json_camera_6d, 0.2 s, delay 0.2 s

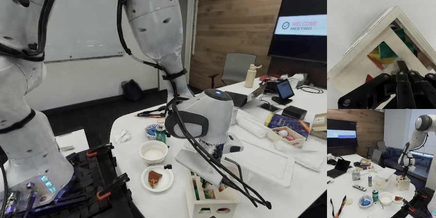R 147 265 560, 3 89 46, -74 -29 61, 0. Camera 636, 0 -89 -46
{"arm": {"position": [0.147, 0.265, 0.560], "rotation": [-0.675, 0.356, -0.646, -0.737, -0.293, 0.609], "gripper": 0.000}}

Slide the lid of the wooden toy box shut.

{"arm": {"position": [0.109, 0.275, 0.564], "rotation": [-0.676, 0.334, -0.657, -0.737, -0.312, 0.599], "gripper": 0.000}}
